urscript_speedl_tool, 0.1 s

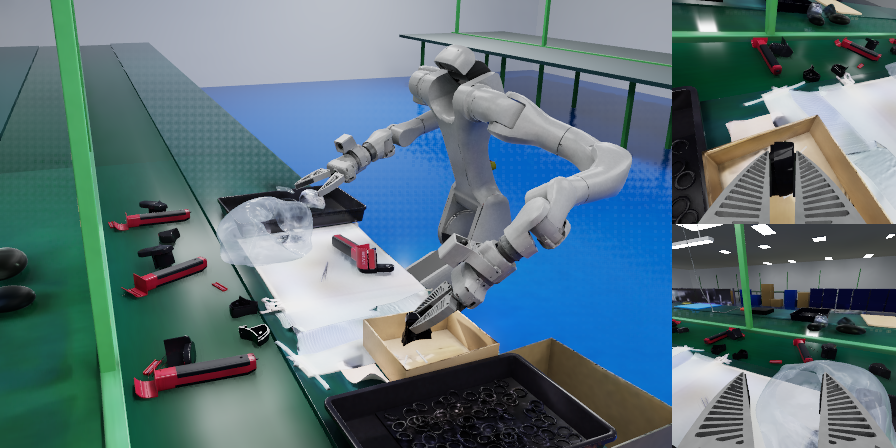R -80 617 2001, -71 27 -65, -68 1 74, 96. L 172 690 1288, -67 73 15, 6 -15 99, 29. Camera 803, 0 34 94, 100 0 0

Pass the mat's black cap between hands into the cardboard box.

speedl(in_tool([0.006, 0.037, -0.011, -0.10, -0.06, 0.03]), a=5) # right
rq_move(47) # right
speedl(in_tool([-0.066, -0.084, 0.023, 0.15, -0.14, 0.10]), a=5) # left
rq_move(239) # left
